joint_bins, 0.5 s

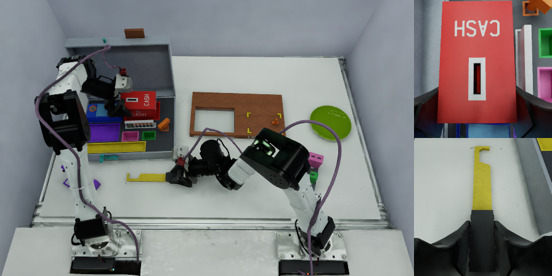R joints 52 126 48 55 -35 -14, 220 125 22, 0 95 -32, 100 0 0, 30. L joints 12 135 113 -73 52 103, 461 286 96, 10 -78 -62, -99 -6 -9, 72. Camera -166 6 976, 49 0 -87, 1 -100 0

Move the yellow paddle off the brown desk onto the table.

128 128 128 128 128 128 47 128 129 129 128 129 128 171
